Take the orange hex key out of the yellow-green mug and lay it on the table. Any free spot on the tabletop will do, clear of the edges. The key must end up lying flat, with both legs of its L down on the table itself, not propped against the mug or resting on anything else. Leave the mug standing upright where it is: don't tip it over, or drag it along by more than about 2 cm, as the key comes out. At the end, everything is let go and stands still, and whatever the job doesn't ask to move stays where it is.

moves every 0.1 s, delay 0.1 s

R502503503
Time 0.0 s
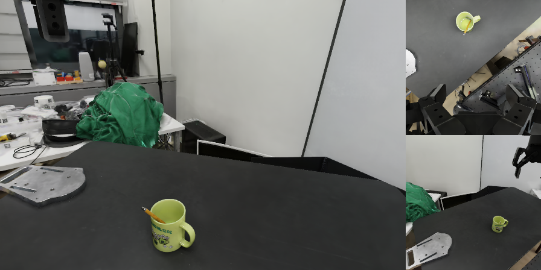C525 R453504324499600498559499419085

R507512510499502502500
R514526521498504505500
R520542530496507509500
R525556536495508511500
R527569537494510512500
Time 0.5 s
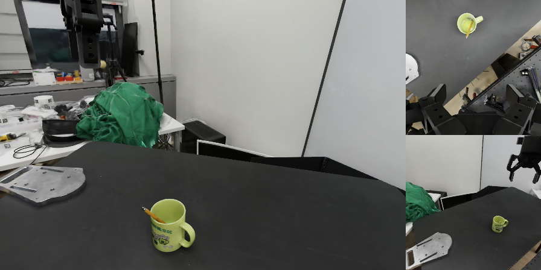C525 R458514332492600495555500416085

R527579536494511512500
R525588531494512513500
R522594525494512514500
R517595517494512514500
R511591510494511513500
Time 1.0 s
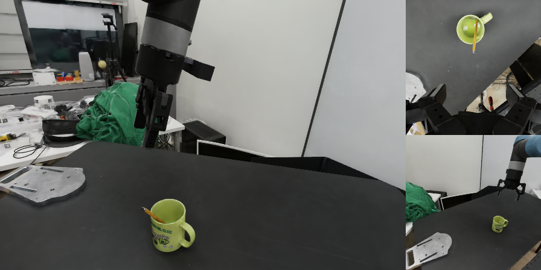C525 R470551348472595490539502408085

R505583504494510512500
R501571500495509510500
R498555497496507508500
R497534496497505505500
R497516496498502503500
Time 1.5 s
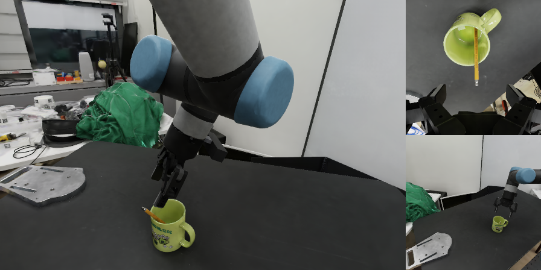C525 R473583350456589489526501403085

R497505497
R498502497
R498502498
R498502498
R498501498
R498500499
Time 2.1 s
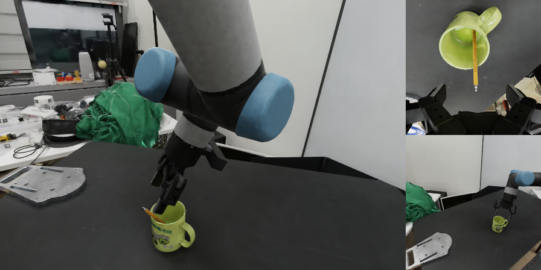C525 R473585350455588489524500403085

R499500499
hold
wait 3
R498505500500498500487
R496510500500497500487
R494515500500496500477
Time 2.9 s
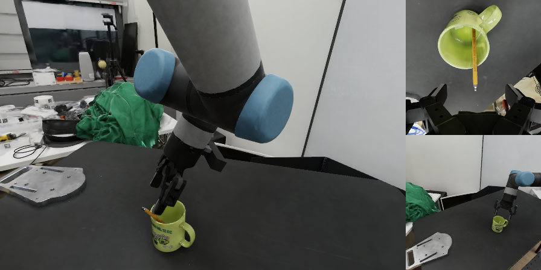C525 R472586349454588488525500403078

R494515499500496500487
R495511499500497500489
R495511499500498500487
R495512499500498500487
R495513499500498500478
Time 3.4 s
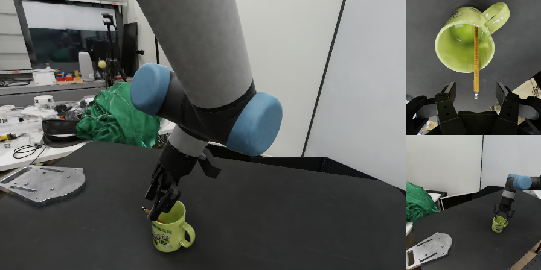C525 R470591349455588486529500404057

R495510498500499500489
R497507499500500499483
R497505499500500499492
R499503500500500500466
R499502499500500500472
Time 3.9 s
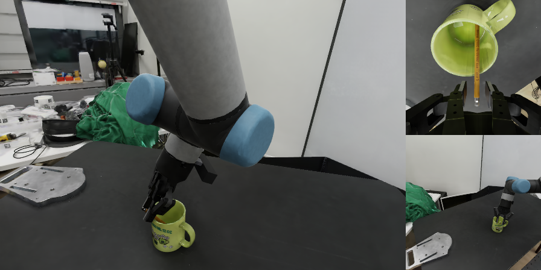C525 R468595349455588486531500405026

R500501500500500500475
R500501500500500500491
R500501500500500500492
R500501500500500500492
R500500500500500500492
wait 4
R501497500
R501493500
R500488500500500499493
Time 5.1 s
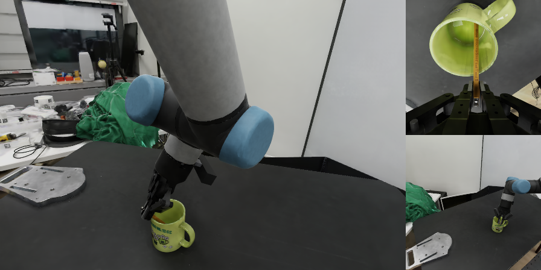C525 R468595348455588486530500405008

R499484501501500497493
R498482501501500496493
R498482500501500496493
R498483499501500497493
R496483499502500496493
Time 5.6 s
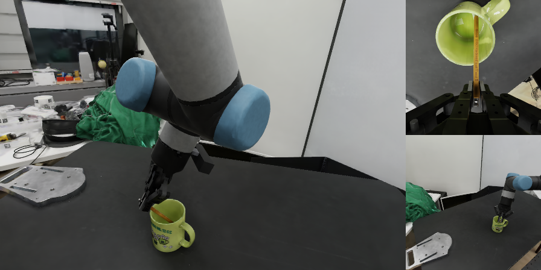C525 R467588348458590486530500405008

R494484498502500494493
R494484498502500493493
R494484498502500493493
R494483498502499494493
R494483498502499493493
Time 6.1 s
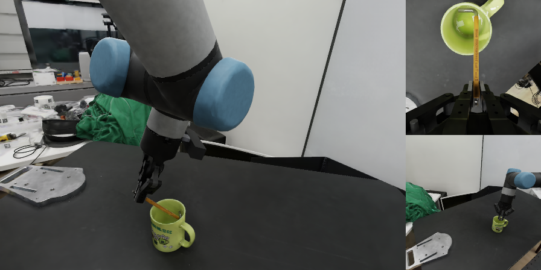C525 R465582348466593489530500405008

R494483498502500493493
R496488499502500495493
R495489499502500496493
R494488498502500495493
R492485497502500493493
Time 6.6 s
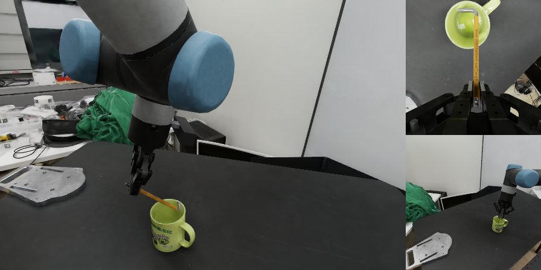C525 R462576347474596491531500405008

R492485497502500493493
R492485498503500494493
R492485498503500494493
R492485498503500493493
R494488498502500495493
